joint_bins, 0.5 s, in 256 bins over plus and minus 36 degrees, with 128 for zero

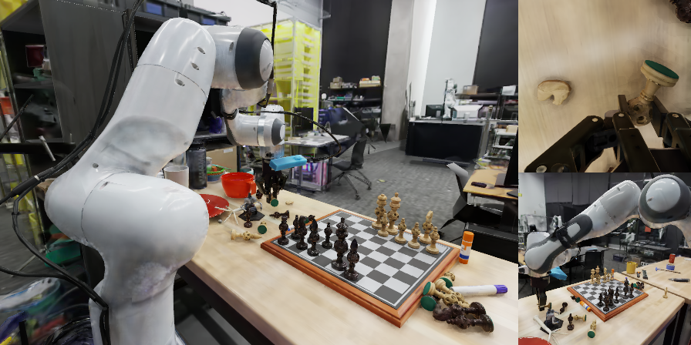R joints 19 31 11 -97 -7 130 -51, 600 326 35, 2 1 -100, -99 12 -2, 26. Camera -99 -388 398, 64 72 -25, 75 -66 0

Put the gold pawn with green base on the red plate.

129 129 128 129 128 127 128 0
